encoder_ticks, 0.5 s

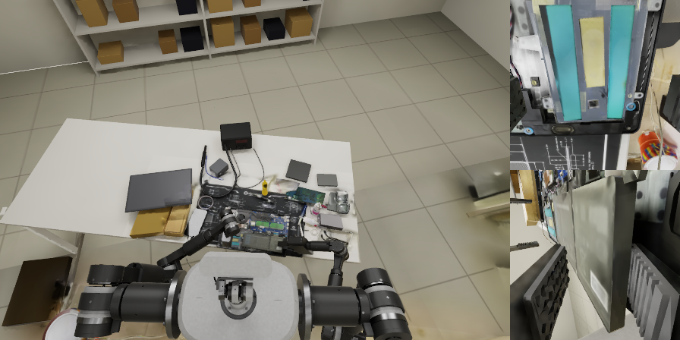R joints -109 92 108 -107 64 95 -7, 337 -169 47, 17 85 -50, -6 -49 -87, 31. L joints -101 -102 152 -99 -4 116 32, 369 93 60, 0 1 -100, -99 11 0, 80. Camera -108 -47 1428, 54 1 -84, 2 -100 0
810,3094,3273,836,2776,3123,1968,31,902,891,3773,917,2001,3363,2412,80

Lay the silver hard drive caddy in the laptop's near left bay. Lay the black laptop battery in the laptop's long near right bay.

811,3081,3285,836,2790,3135,1969,31,889,877,3771,883,1995,3410,2402,80
